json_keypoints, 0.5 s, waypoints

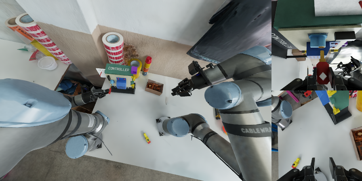R 203 -281 327, -3 55 -84, 76 -53 -37, 33. L 319 136 182, 21 -98 1, -3 1 100, 27. Camera 69 6 762, 37 -13 -92, -15 -99 7
{"right": {"points": [206.1, -346.8, 427.6, 182.6, -267.2, 337.1, 222.8, -295.1, 317.5]}, "left": {"points": [293.8, 252.9, 180.6, 318.2, 135.7, 205.8, 319.4, 135.4, 158.4]}}

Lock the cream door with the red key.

{"right": {"points": [206.0, -346.9, 427.6, 182.4, -267.1, 337.2, 223.0, -295.2, 317.4]}, "left": {"points": [301.4, 251.8, 180.5, 326.1, 134.4, 191.6, 326.8, 134.4, 171.5]}}
